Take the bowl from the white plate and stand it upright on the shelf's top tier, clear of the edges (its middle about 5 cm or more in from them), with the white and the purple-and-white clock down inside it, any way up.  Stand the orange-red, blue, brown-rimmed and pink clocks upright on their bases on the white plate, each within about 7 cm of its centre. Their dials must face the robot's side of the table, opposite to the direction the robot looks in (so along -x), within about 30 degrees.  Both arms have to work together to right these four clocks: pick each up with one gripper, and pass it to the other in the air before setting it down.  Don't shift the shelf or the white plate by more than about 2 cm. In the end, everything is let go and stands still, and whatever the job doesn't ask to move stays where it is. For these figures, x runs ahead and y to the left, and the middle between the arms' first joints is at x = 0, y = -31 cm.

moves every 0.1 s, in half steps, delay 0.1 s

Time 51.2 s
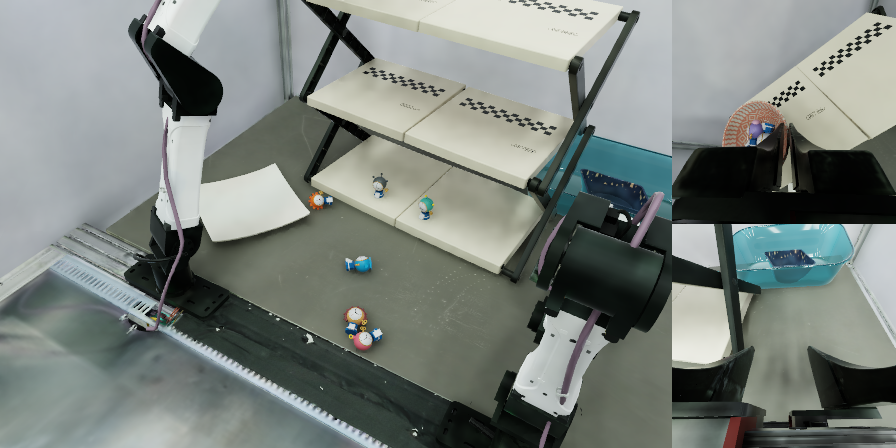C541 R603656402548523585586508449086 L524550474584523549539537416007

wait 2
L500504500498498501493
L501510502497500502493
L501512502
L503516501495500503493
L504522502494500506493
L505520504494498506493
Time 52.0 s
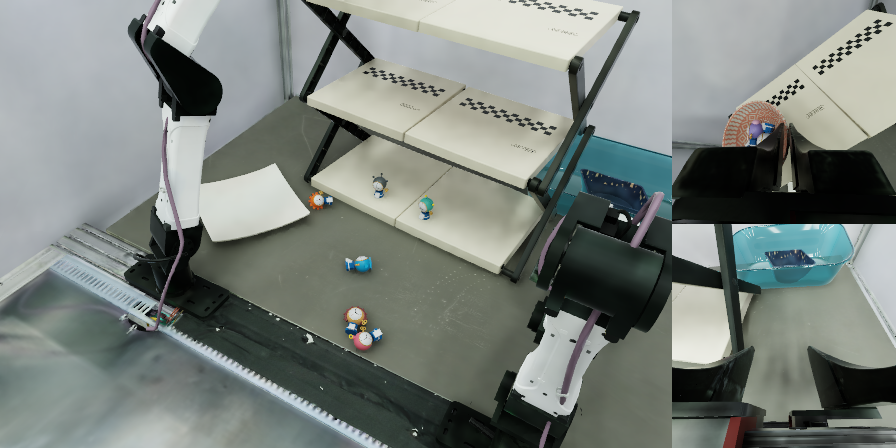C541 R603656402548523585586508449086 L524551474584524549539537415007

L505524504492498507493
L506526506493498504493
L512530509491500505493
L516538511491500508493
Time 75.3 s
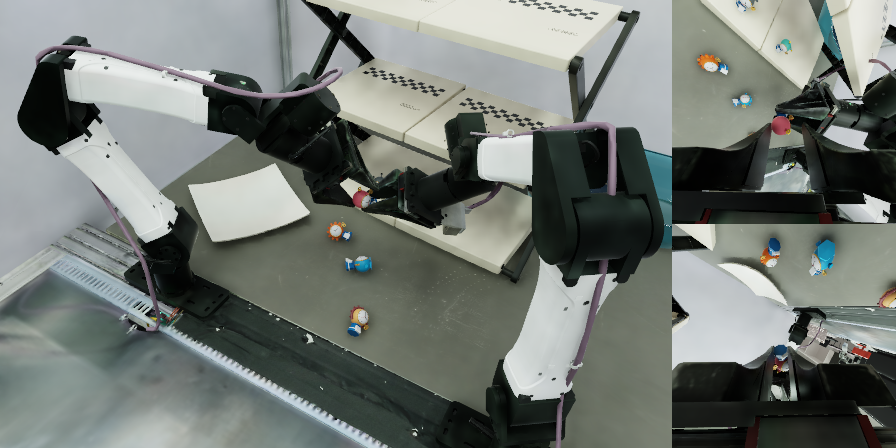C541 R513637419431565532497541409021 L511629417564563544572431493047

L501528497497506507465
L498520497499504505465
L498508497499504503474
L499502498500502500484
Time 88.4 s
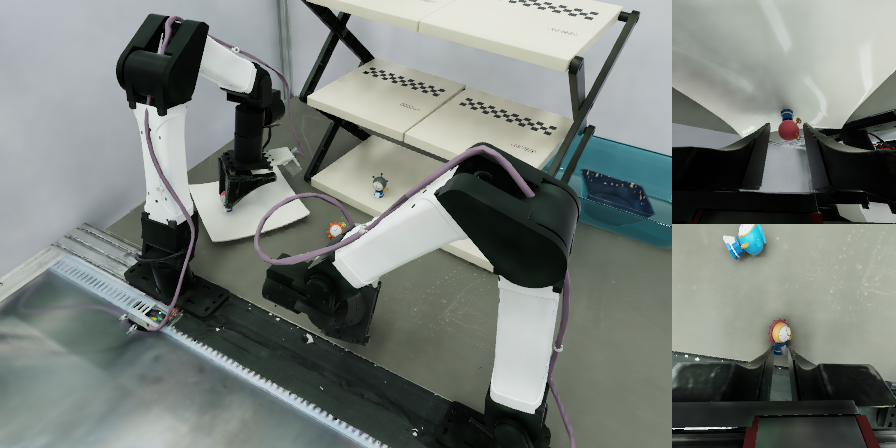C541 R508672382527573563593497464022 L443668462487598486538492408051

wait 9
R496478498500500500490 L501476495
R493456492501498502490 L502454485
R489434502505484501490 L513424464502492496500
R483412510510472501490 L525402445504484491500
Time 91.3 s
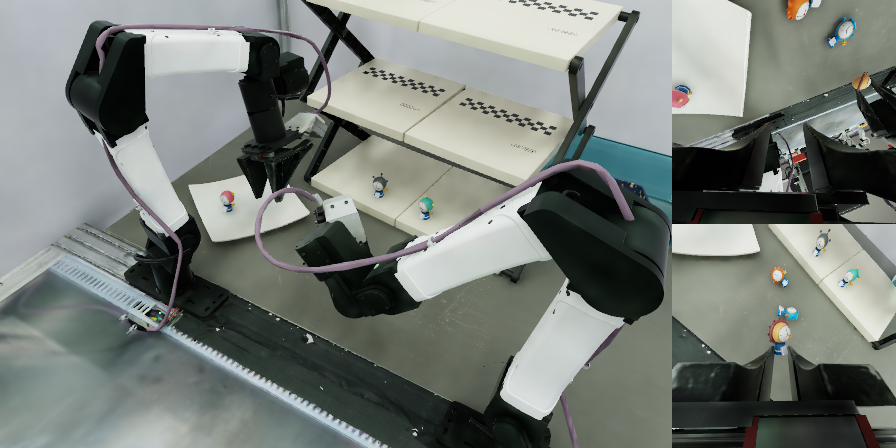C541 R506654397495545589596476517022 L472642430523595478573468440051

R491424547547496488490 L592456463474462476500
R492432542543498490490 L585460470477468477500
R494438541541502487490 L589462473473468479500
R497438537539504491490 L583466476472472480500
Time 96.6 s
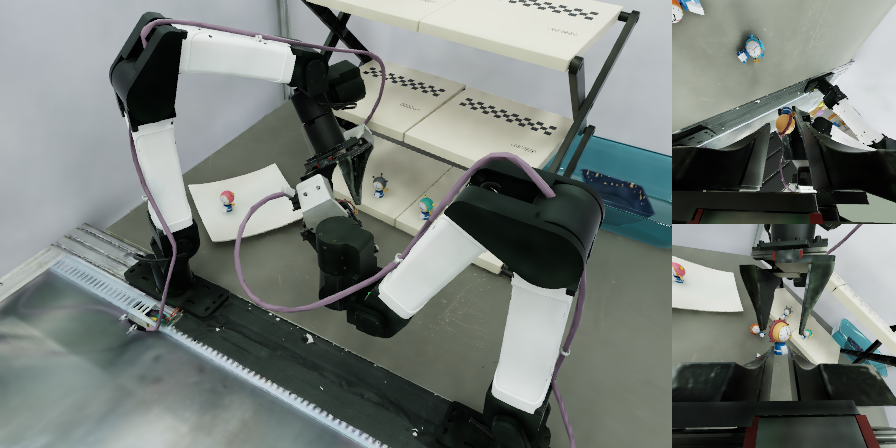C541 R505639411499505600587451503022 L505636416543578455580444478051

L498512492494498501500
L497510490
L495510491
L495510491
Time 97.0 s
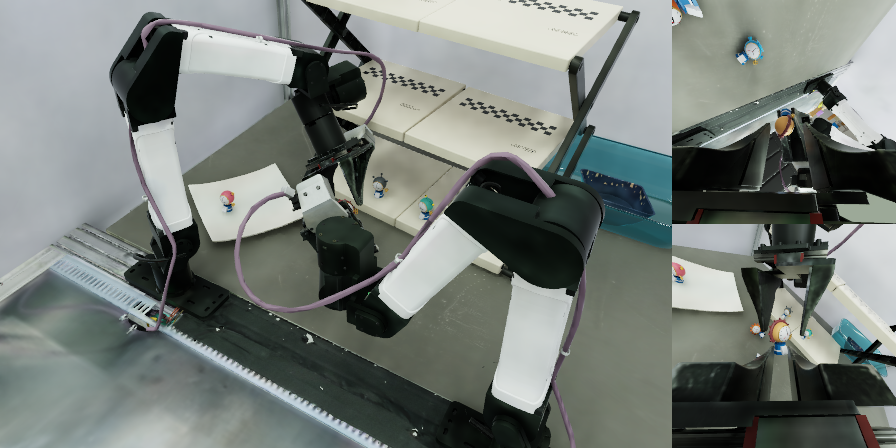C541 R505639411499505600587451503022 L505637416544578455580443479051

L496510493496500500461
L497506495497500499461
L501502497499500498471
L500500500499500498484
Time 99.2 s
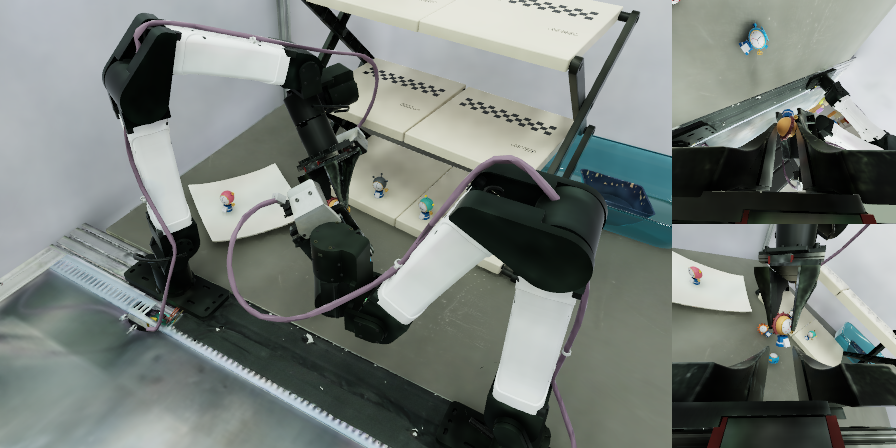C541 R501638407493505600586450509037 L500636415543578453579443478029

R526546524474476457500 L432512566547538486490
R522556533468470454500 L433524571551542488490
R514556536463466454500 L432530573552544490490
R501544537463462462500 L428534574551546493490
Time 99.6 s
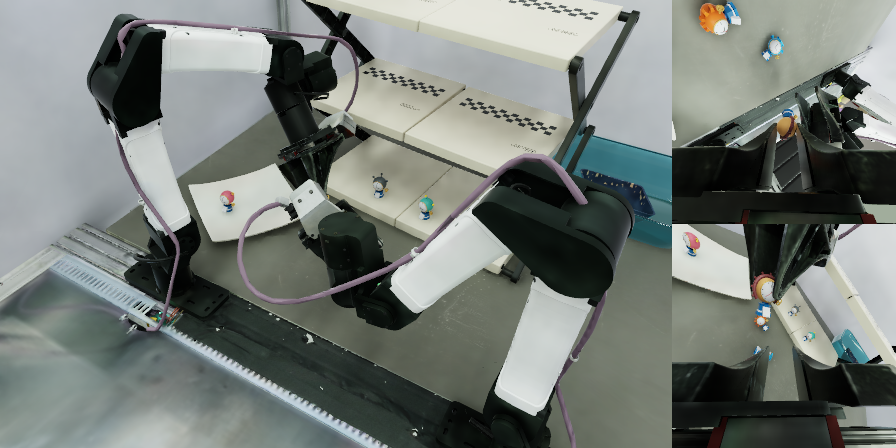C541 R505643411487518598576439521037 L491636423543581460571442459029

R493534539462462467500 L425538573552548497490
R493532539459460474500 L421540571549550501490
R495536535455460476500 L418542570549552503490
R497544534453460479500 L417542571545552506490
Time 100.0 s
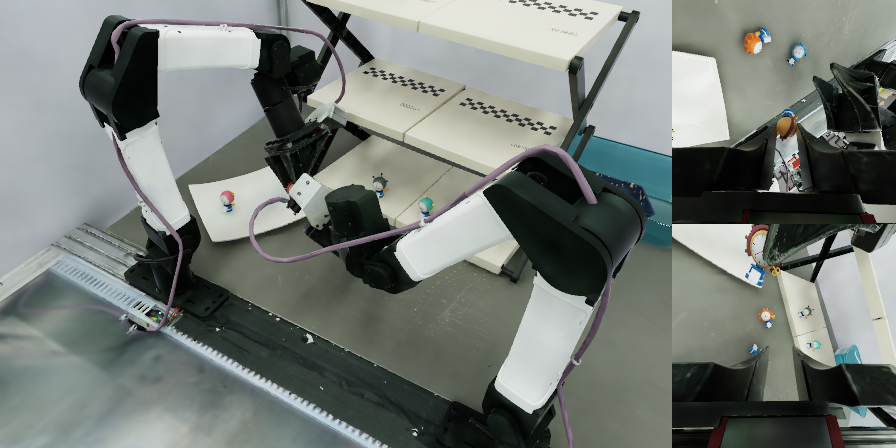C541 R505647419476536590562435543037 L483639432540586470558450435029

R497552530449460481500 L418542573544552507490
R497562525445460486500 L418540573543554509490
R497564523443460490500 L417538571541556510490
R498560520442462497500 L417538571540558513490
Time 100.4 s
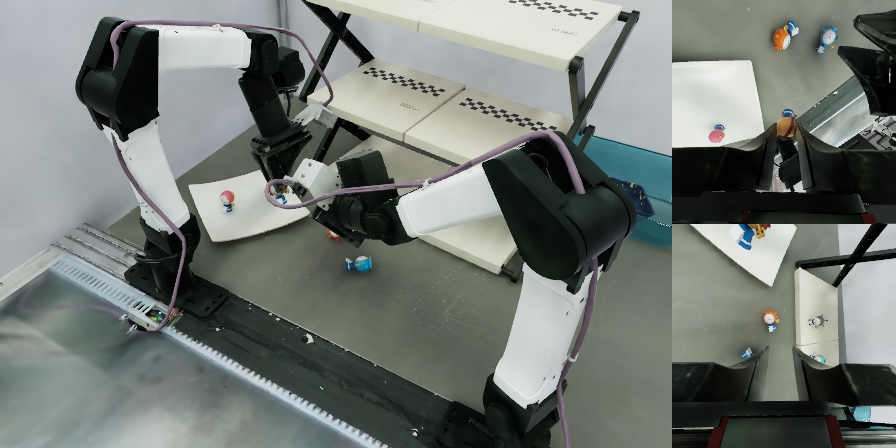C541 R505651427466555576551443564037 L473644441535591477542463417029

R498554520444464503500 L416538574539558514490
R497552514444466508500 L420540573534558514490
R498548508448470510500 L425542570532554514490
R496538493461476509500 L443534557524542513490
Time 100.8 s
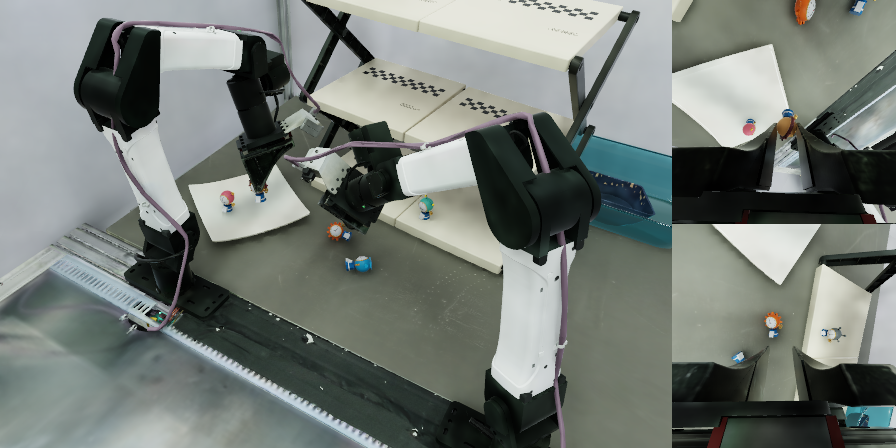C541 R505657436457570557543460581037 L463648448527595483522477405029

R497530483467480508500 L457544545519532512490
R498522480475484508500 L469548537513524511490
R497514490477486509500 L472554531511518510490
R501512497482490509500 L476548530508514509490
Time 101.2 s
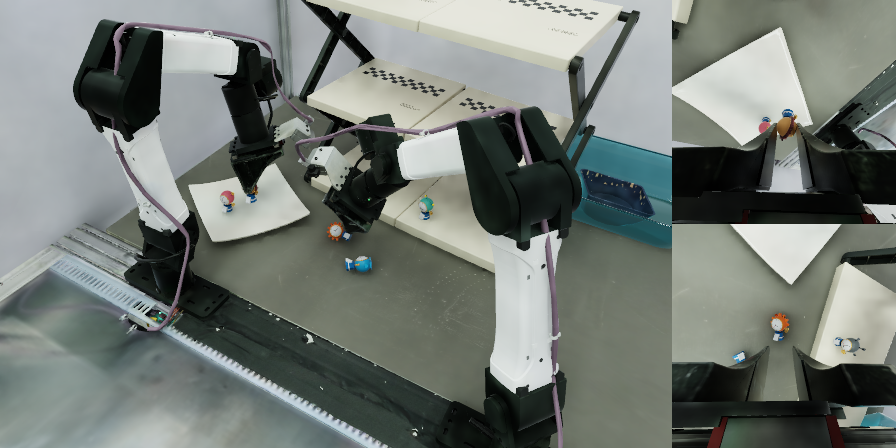C541 R505660436450575543538474589037 L459653452523596486509484402029

R503512493484492505500 L480540528508510509490
R501510490486494504500 L482536525507506508490
R501508490489494504500 L483534522507504508490
R501506495489494504500 L481534518505502509490
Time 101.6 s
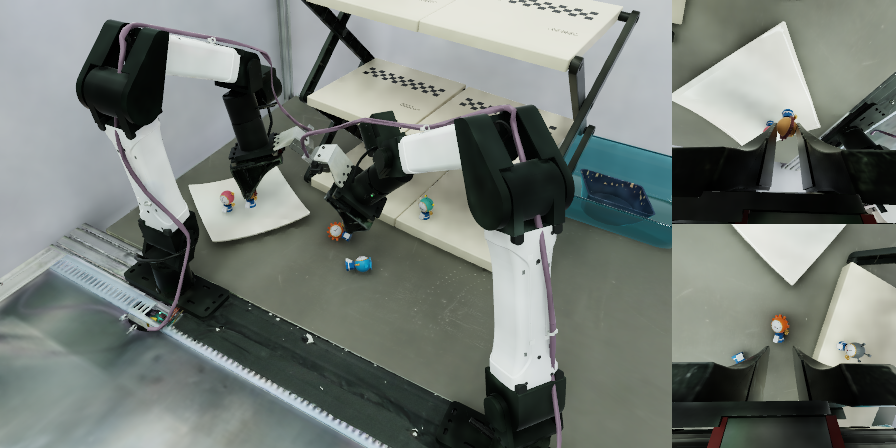C541 R505661437447576538536480591037 L458657454522597487505486401029

R505508497489494504500 L484534519505502509490
R506508499489496504500 L484534519503502510490
R504508495490496503500 L482530517502502508490
R504506491490496503500 L482524517502502508490
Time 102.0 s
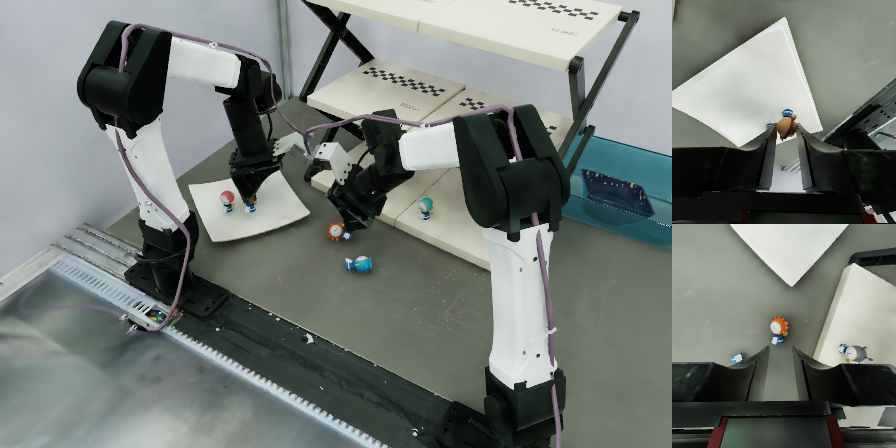C541 R505662438445576535536483592037 L458660454522597488505486401029

R503504489492496502500 L483518515502502508490
R504504491494496501500 L483516515502502508490
R505504492494496501500 L484516512502502508490
R503504493 L483516510502502508490
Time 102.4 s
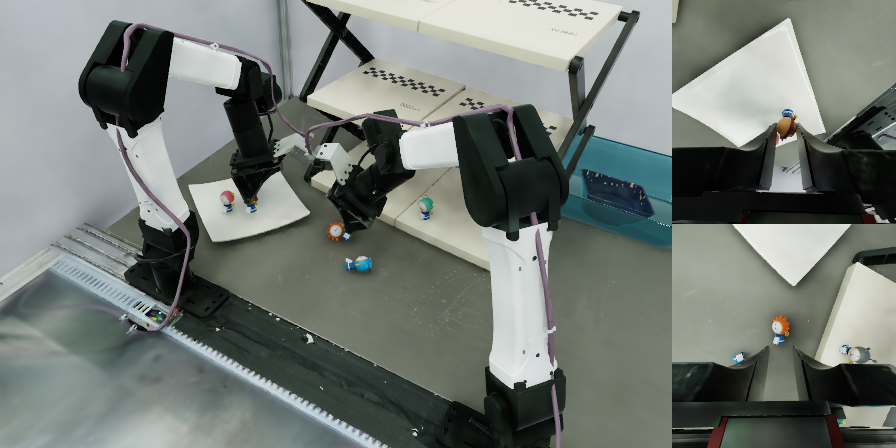C541 R505662438444576533535485592037 L458661455522597488504487401029

R502502496 L485514509501502509490
R500502496 L488508507501500506490
L494504506
L498498504
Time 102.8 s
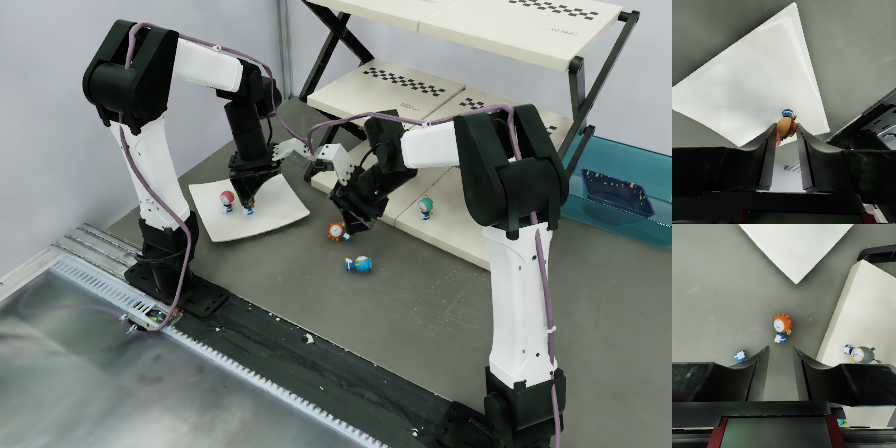C541 R505663437444576531534487593037 L456663456518598489504488401029

hold
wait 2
R496512505500504500500 L502504499
R492524507 L502508499502496499490
R492526507500506500500 L502510499
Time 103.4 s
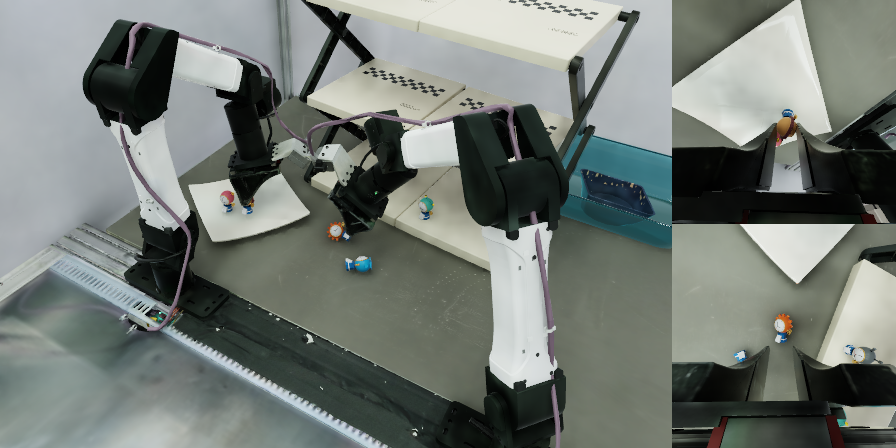C541 R505663437444577531534488593037 L456663456518598489504488401029

R491526508500508500500 L502512499
R491522508500508500500 L503510501503494498490
R491522508500510500500 L503510501503494498490
R494520506499508498500 L503506501503494498490
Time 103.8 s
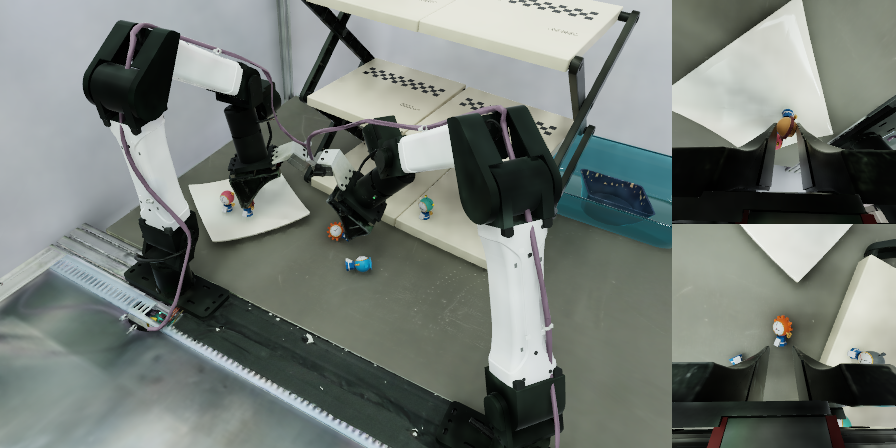C541 R504666438444577531535488593037 L456665456518598490504489401029

R496520505499510498500 L503504501503494498490
R493518504501510497500 L504502502503492498490
R492516507501510497500 L503504501503492498490
R491516505501508497500 L503502501503492498490
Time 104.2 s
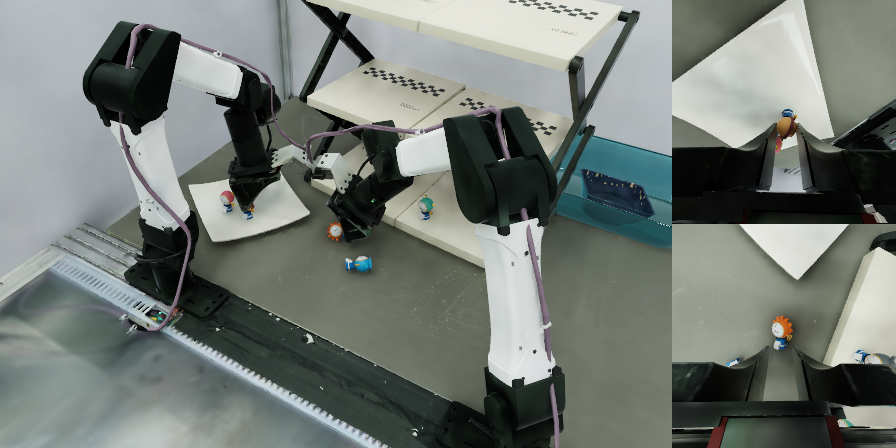C541 R504669439444577531537490593037 L456666456518598490505489401029

R493518504501506497500 L503502501502494499490
R496512505503506498500 L502502499502494499490
R496506505503506498500
R498502504503506498500
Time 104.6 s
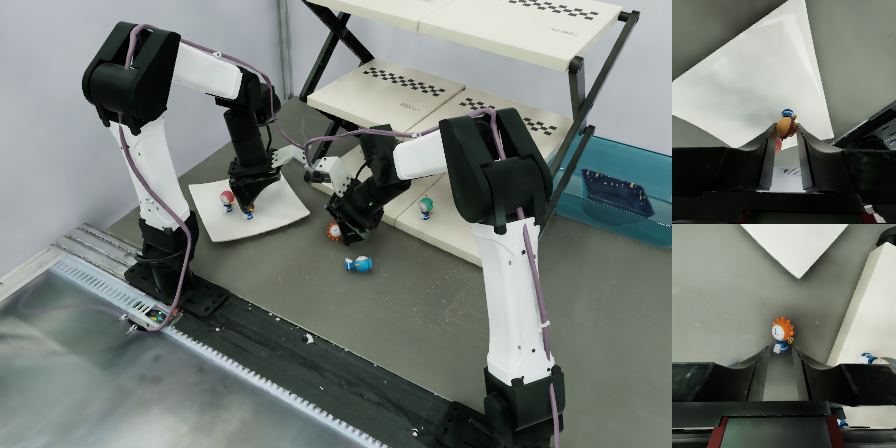C541 R504671439444577531537490592037 L456666456519598491505489401029

R497504499501506497500
R497504499501506497500
R497504499501506497500
R497504499501504497470 L502502499500498500524
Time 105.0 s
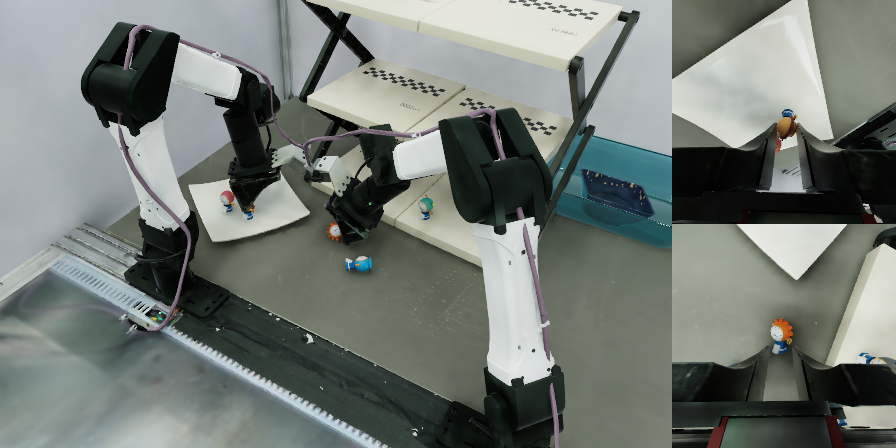C541 R503671439445577532538489592037 L456666456519598492507490401029

R499504498502504499470 L502502499500500500524
R503504498500502500479 L502502499500500500521
R503504498500502500488
R503506493497500499488
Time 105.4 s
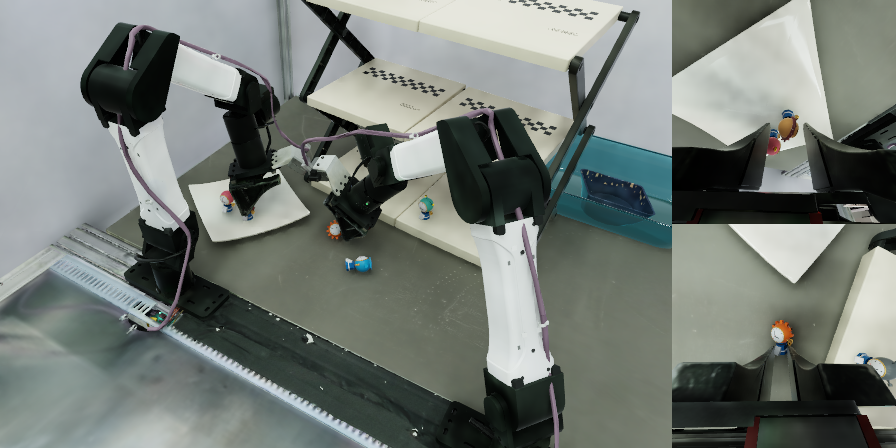C541 R503671440446577534539488591021 L456667456519598492508490401051

R505506492497500499488 L502496499
R503504493
R503504493
R503504493 L501496502
R503504493 L502496503
R501504495 L502496503
R503504493 L502496503
R501504495 L502496503
R503504493 L502496503
R501504495 L502496503
R501504495 L502498503
R501504495
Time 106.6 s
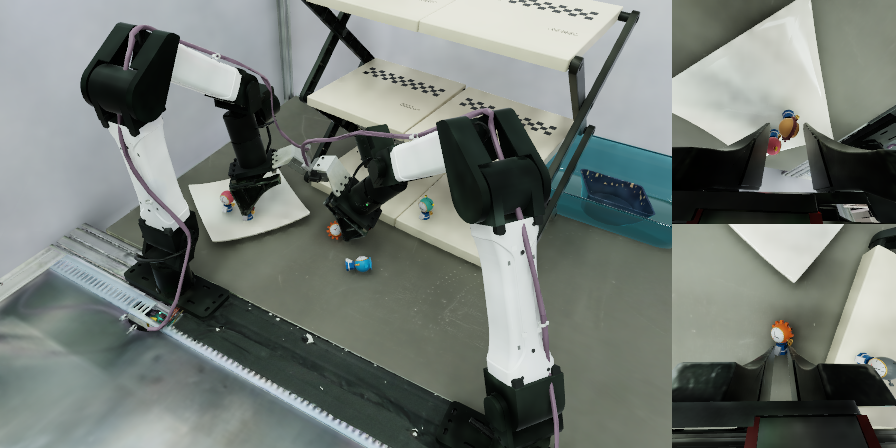C541 R503671440446577534540488591021 L456667456519598493508491401051

R501502495
R501502495
R501502495
R501502495
R501502495
R501502495
R501502495
R501502495
R500502493
R501502495
R501502495
R501502495
R501502495
R499502494
R501502495
R507480491 L500478493
R512460488500500500490 L502456487
R511432479512506500490 L514428473498496492500
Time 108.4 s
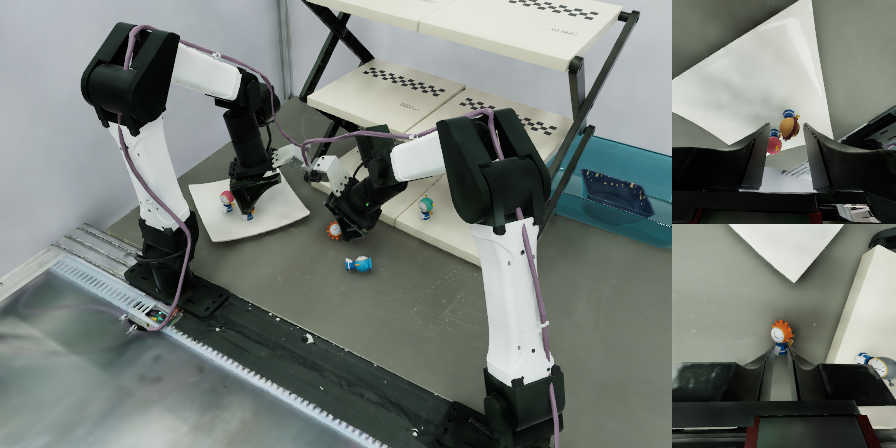C541 R503671439446578533540489591021 L456666456519598492509490401051

R505408474525510499490 L527406460496492486500
R495394484543516505490 L543406447491486477500
R485384506558522507490 L555416437484482473500
R479398531557522510490 L548444441480484475500
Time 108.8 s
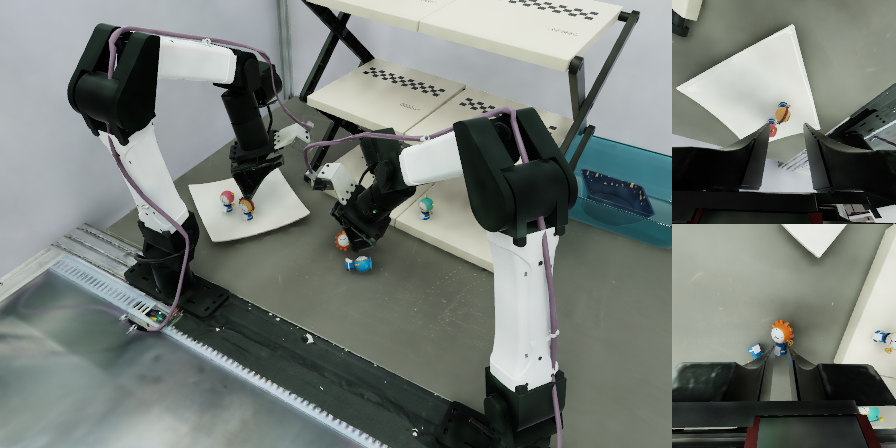C541 R507667427450580533541488591021 L460654453524597494511491401051

R480404540559526513490 L556452441476482472500
R480404545561530520490 L566450442475480466500
R483410543555528518490 L560454452480482467500
R477394539559528525490 L568448450478482464500
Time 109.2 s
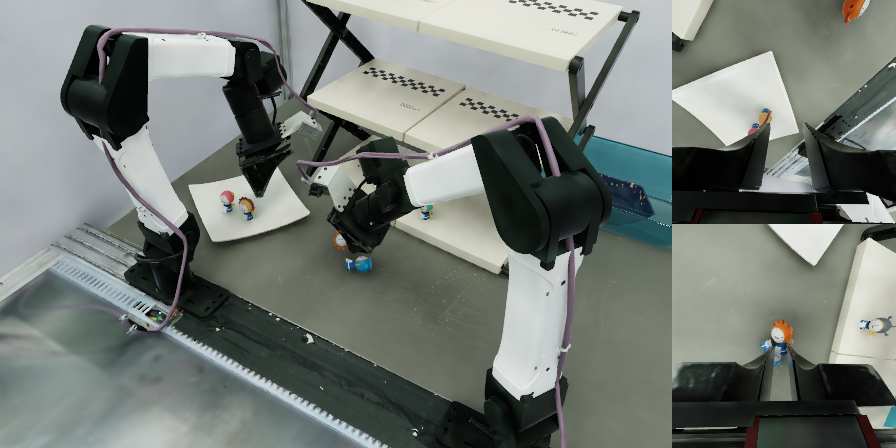C541 R506663422452574547546476585021 L466648446534593488518481403051

R473382544562532530490 L571444448474482464500
R479392543557528529490 L564452455477488469500
R478386537557530533490 L570446453475488466500
R479380538560532538490 L572444450472486465500
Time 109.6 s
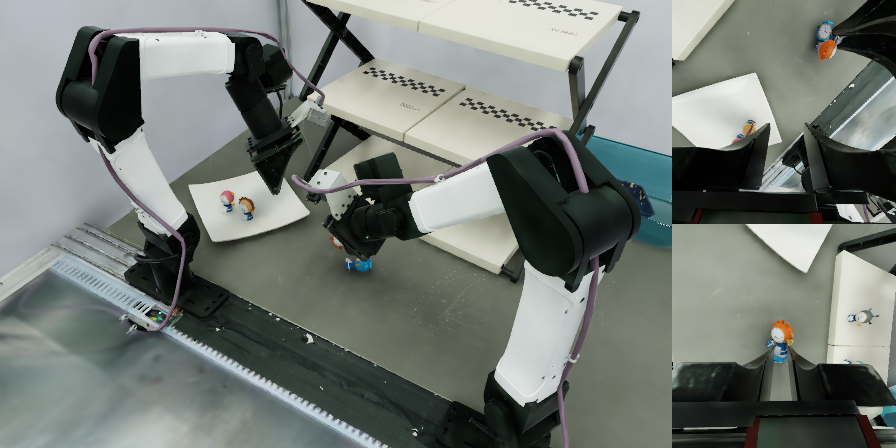C541 R504659419453564561554466577021 L474643441545588482522470407051

R482388536554530535490 L562450456476490468500
R479384536553528538490 L560446457474492469500
R480380540550528540490 L558448465477492469500
R484386535547526540490 L559450470480494470500
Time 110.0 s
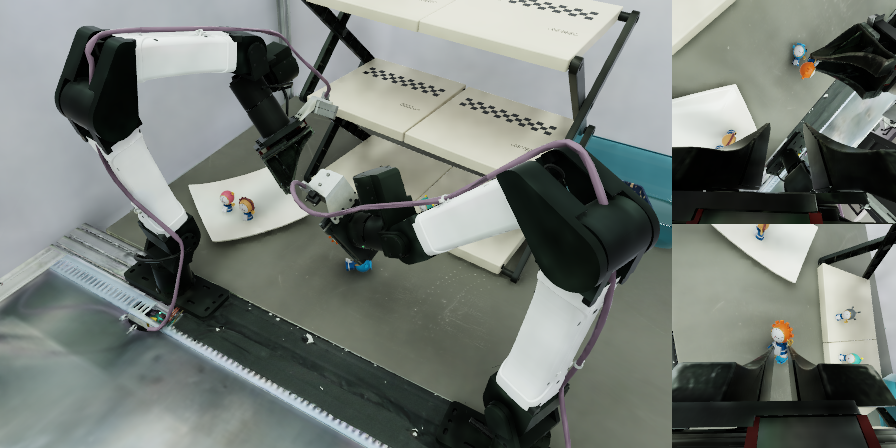C541 R503655417454552572562462568021 L480639435553581474525456414051

R483390531544524539490 L557454471481496472500
R487392533542522535490 L551458476485496474500
R489396532539522535490 L547460481487498475500
R489400532536520532490 L542464484488498477500
